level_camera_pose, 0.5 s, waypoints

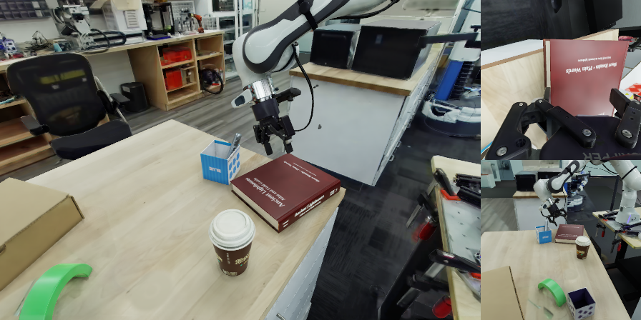R 112 396 613, 31 86 -40, 53 -51 -68, 88. Camera 472, -1 56 83, 100 2 0
R528599403531586460553449432088

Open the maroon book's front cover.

R527608404531586460552449431088
